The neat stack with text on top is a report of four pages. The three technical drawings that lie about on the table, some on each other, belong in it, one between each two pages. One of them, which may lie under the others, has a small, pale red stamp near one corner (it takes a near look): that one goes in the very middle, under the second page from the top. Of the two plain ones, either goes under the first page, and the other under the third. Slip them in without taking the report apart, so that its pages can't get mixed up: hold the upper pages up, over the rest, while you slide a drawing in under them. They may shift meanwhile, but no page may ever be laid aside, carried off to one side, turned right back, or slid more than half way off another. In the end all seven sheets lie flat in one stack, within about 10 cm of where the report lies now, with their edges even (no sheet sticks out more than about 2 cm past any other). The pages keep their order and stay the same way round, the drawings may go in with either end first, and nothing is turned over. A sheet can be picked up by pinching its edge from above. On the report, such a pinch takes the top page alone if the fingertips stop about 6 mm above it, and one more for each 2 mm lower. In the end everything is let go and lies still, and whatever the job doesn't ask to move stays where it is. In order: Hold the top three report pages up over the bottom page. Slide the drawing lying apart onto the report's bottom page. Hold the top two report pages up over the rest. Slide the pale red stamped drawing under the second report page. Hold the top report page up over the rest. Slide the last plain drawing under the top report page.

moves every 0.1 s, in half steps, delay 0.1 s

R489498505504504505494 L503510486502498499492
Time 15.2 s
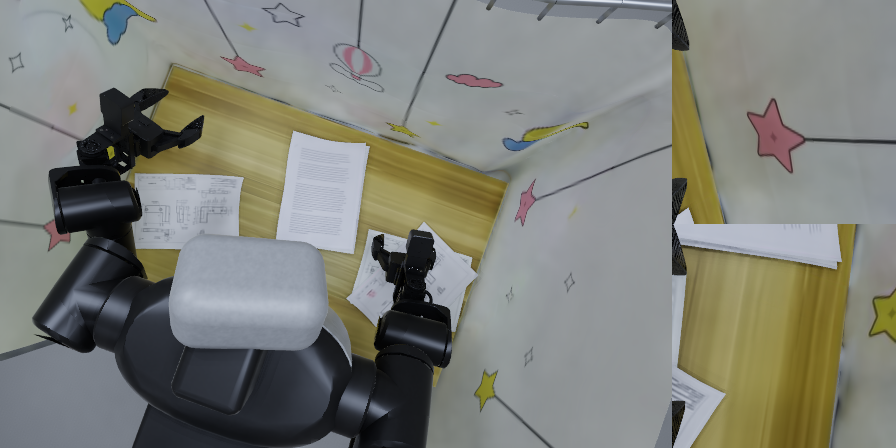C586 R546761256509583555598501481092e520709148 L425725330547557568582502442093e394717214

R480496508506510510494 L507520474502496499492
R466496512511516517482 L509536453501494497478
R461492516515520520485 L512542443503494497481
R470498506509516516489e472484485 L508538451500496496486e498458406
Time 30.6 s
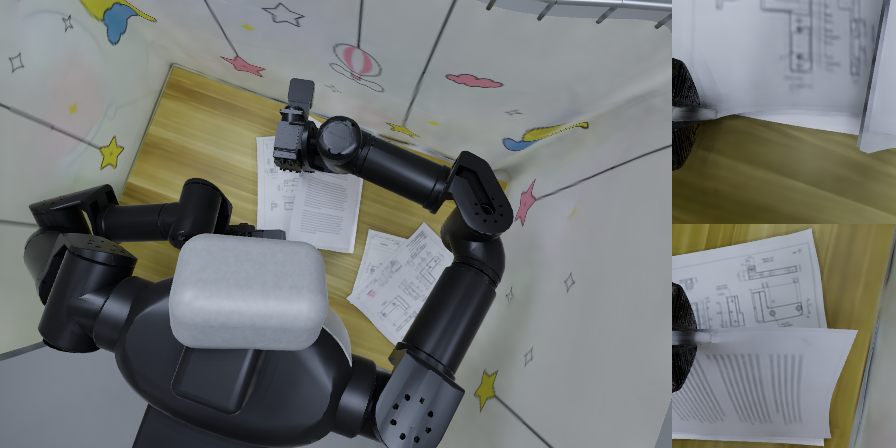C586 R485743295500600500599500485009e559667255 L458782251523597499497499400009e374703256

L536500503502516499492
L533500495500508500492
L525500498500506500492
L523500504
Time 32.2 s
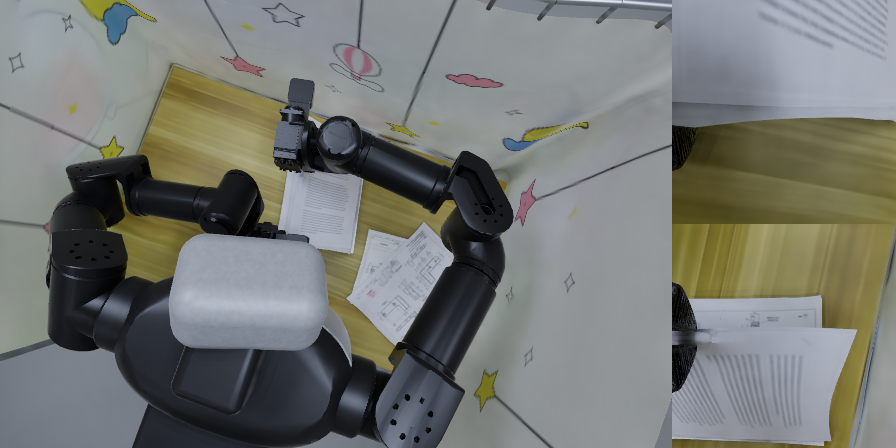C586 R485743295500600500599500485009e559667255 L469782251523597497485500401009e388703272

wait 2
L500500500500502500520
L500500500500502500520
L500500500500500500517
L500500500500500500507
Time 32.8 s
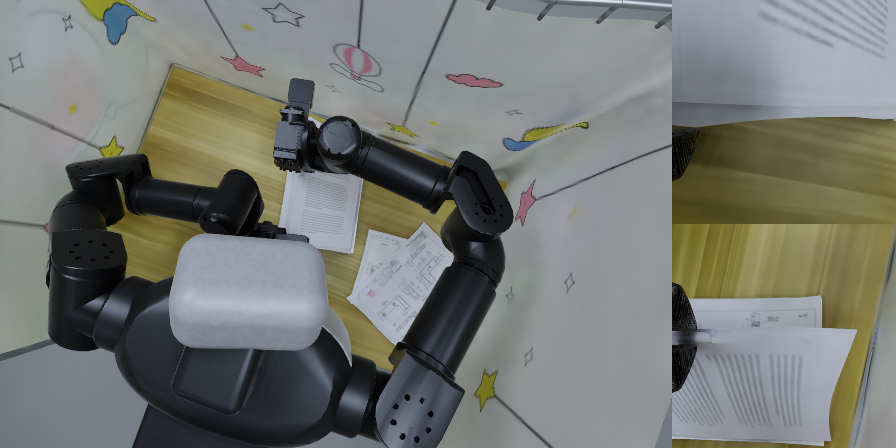C586 R485743295500600500599500485009e559667255 L469782251523597496485500401024e388703272

hold
hold
hold
hold
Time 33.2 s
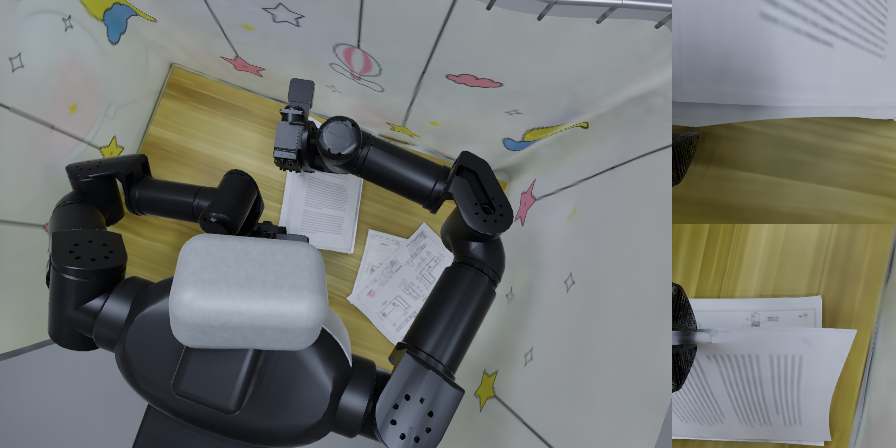C586 R485743295500600500599500485009e559667255 L469782251523597496485500401028e388702272

L487490505
L471482509
R492508501e496474510 L456470520502498499500
R486514503e489472515 L445464524504496500500e446442522
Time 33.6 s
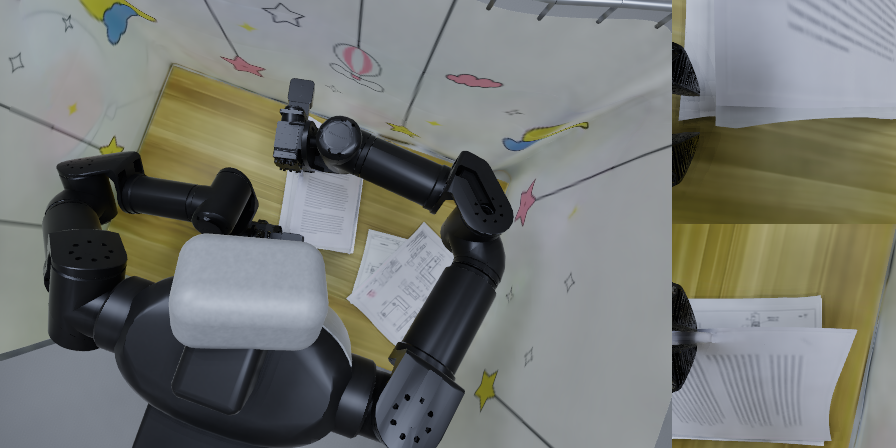C586 R484744295500600500599500485009e558667255 L465779252523597496485500401028e384699273

R493514503 L451470524504496500500e456442524
R480534504 L457480526510494503500
R465552505 L460484523514490503500
R471542499 L475490512509492501500
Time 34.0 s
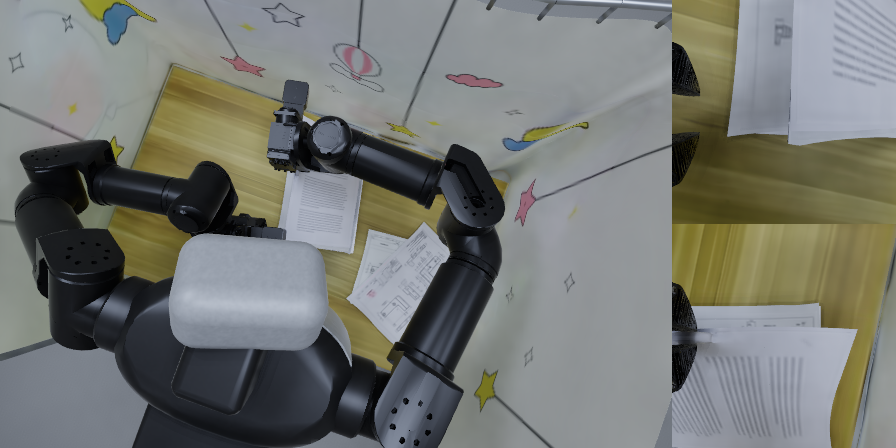C586 R480748296500600501599500485009e555665257 L456774257523597503489505401028e376691275

R478546500 L482494509504494500500e487476510
R474558504e464518508 L484494513509492501500e491476515
R474558500e464518506 L480496515510494503500
R483560500 L483498507505494502500
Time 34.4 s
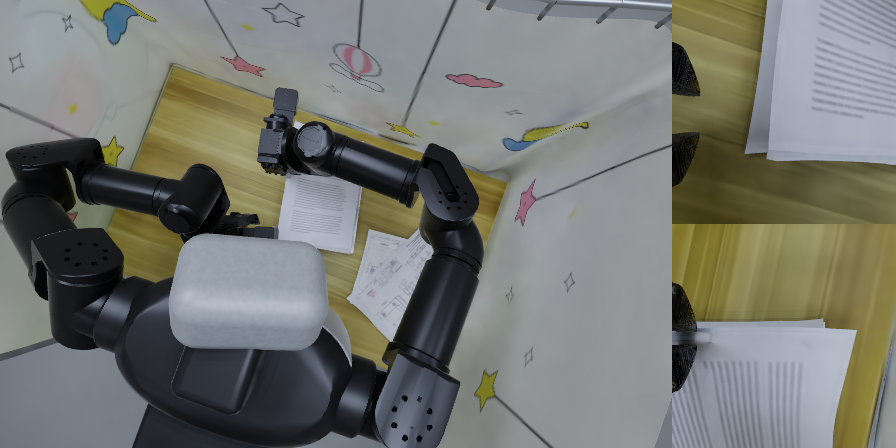C586 R475758297500600500599500485009e548670259 L452773260522597510495511401028e372687276

R486568502 L486496512509492501500
R488564496 L486496508507494501500
R494564496 L487498505505494502505e497490503
R497570499 L487498512507492501505e498490505
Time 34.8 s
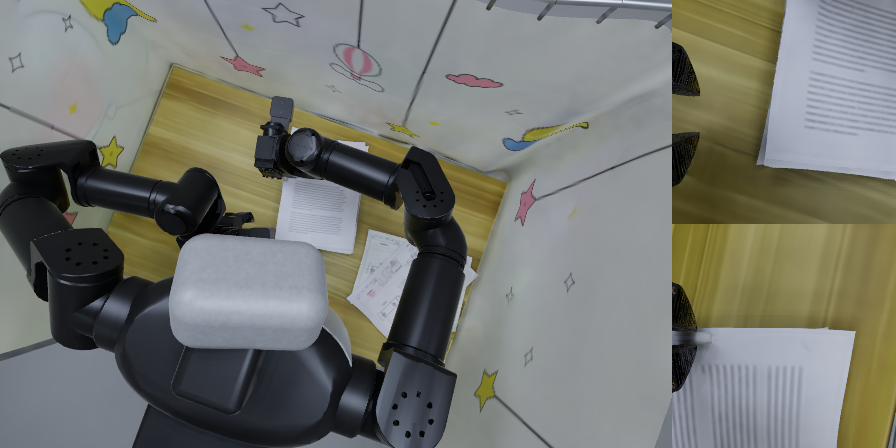C586 R472770297500600501599500485009e542675259 L450772262520597516499516401028e371686275

R503556497e482542483 L489500509507494501500
R502530495e491536484 L488500507507494501500
R497516497 L487498505507494501500
R498508501499500503527 L483498507507494501500
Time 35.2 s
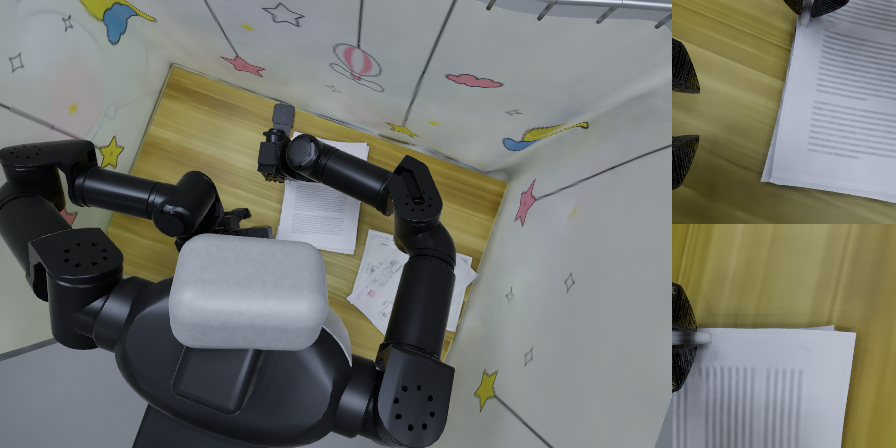C586 R472780297501600500599500485009e539681257 L448771265519596523504522403032e370685275

R500502500500500500527 L485498506507492501500
R500500500500500500523 L486500508507492501500
R498500501500500500509 L488500503505494502500
R498488501 L487500505505496502500
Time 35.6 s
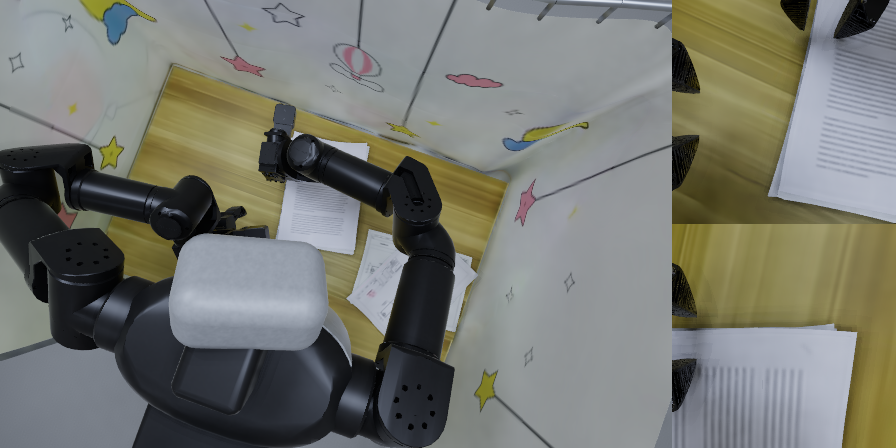C586 R472780297500600500599500485033e539681256 L445771267517594529508528404032e368685273

R498476501e509506494 L491500504505496502500
R500462500503496501500e519500494 L490500506505494502500
R504456498503494503500 L493500503503496501500
R519466499513482501500 L493500503503496501500
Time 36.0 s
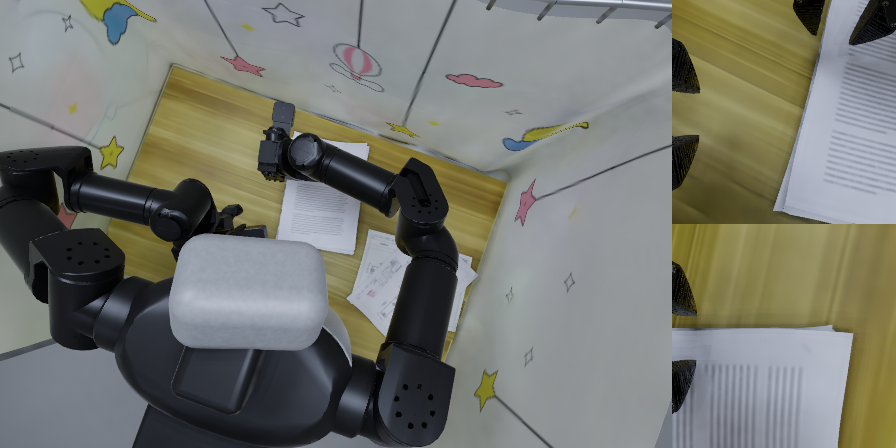C586 R472775297500600501599500486034e542681255 L443771268515593533511531406032e368685273

R532476500522474502500 L493500503504496500500
R540488492522468502500 L494500500
R540494492522468502500 L494500500503498501500
R541496494522468502500 L494500502
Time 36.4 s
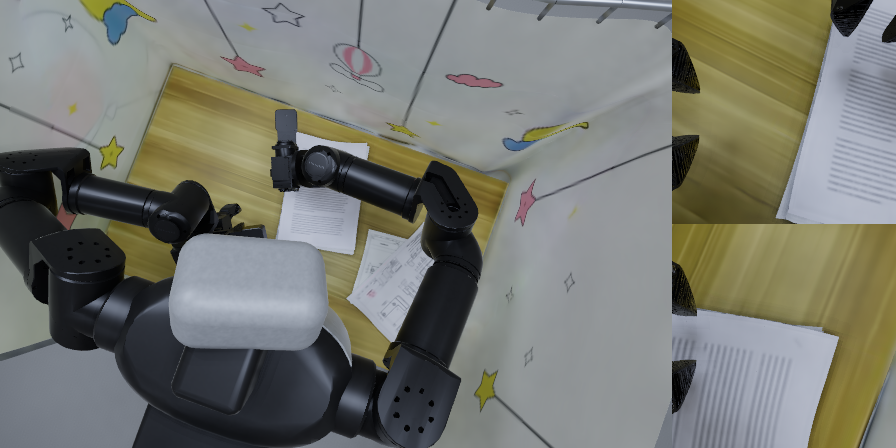C586 R478771297497599515600502505034e553678253 L442770269514592536513534407032e367685272

R541498490522468502500 L496502500503498501500
R541498490524470501500e560500463
R539500491522468502500e559502459 L497502499
R536500488520468502500
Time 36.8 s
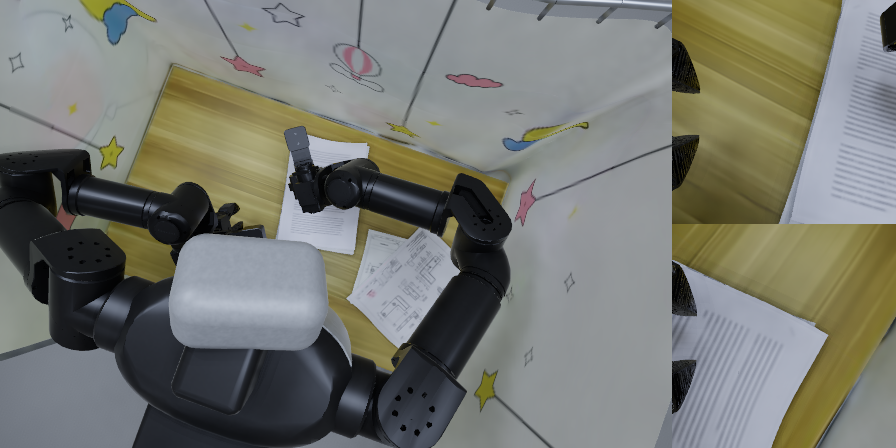C586 R487770296490595531596500528034e565676247 L441770270513592537514536408032e367685272

R536498492520472501500
R524500490513482499500 L499500498
R519500492511486500500
R517500495512484502500 L500500500500498500500
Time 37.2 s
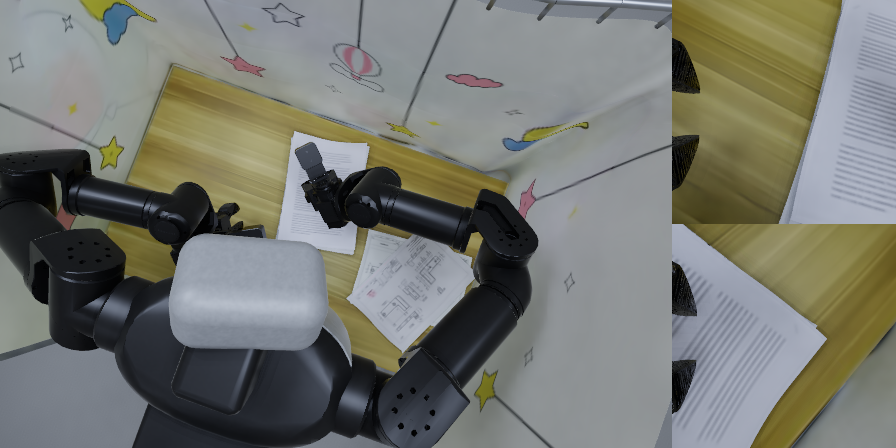C586 R492770295483590540590497544034e574675241 L441770270513592537514536408032e367685272

R522502495509486501500
R517500495509490501500 L498500501
R511500495506492500500
R510502494504492500500
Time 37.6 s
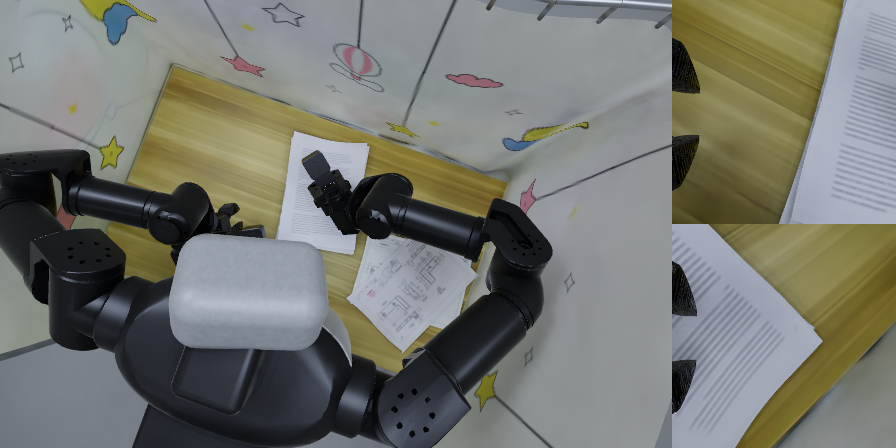C586 R496770295479587545586494551034e578673237 L441770270513592537515536408032e367685271

R510500498506490500500
R512502497506492500500
R509500496504492500500
R506500498
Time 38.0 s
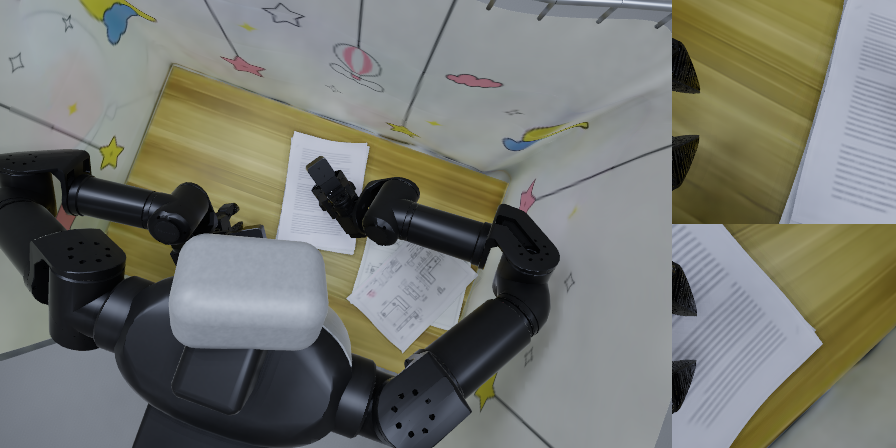C586 R497770294476585547582492556034e580672234 L441770270513592537515536408032e367685271

hold
hold
hold
Re502524480
Re502550462
